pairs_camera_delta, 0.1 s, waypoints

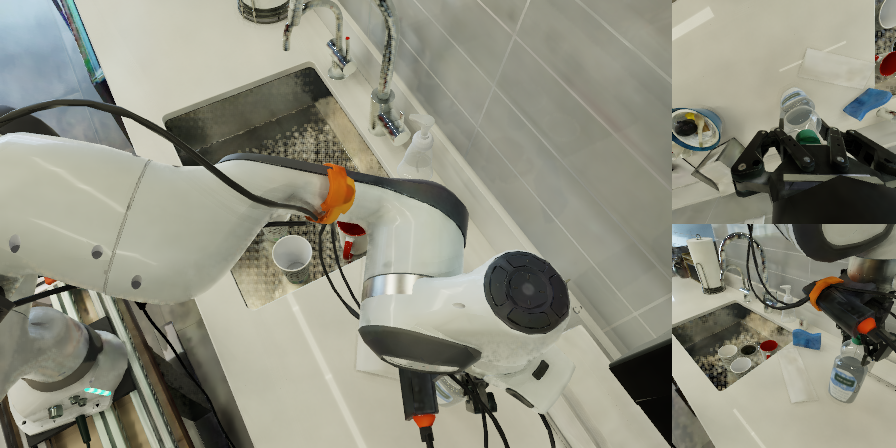R 182 206 681, 9 45 89, -9 -89 46, 61. Camera 895, 0 -47 -88

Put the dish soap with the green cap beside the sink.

position x=+0 y=-5 z=-10 rotation rx=-0.9 ry=-0.4 rz=+0.4 grip=-39
